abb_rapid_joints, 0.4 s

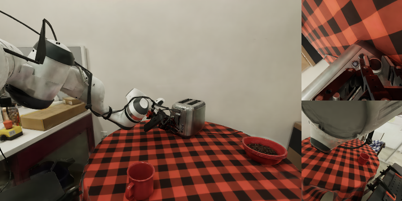R joints 63 90 -60 -81 30 159 10, 774 147 47, 57 -49 -66, -9 76 -64, 25. Camera 110 -308 424, 69 68 -25, 71 -71 0
MoveAbsJ [62.7,89.7,-60.0,-81.3,30.3,158.9,9.9], vmax, fine, tool0;
g_MoveTo 25.4;

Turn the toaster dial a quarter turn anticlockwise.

MoveAbsJ [63.0,93.2,-62.7,-78.4,22.1,155.3,16.7], vmax, fine, tool0;
g_MoveTo 0.8;
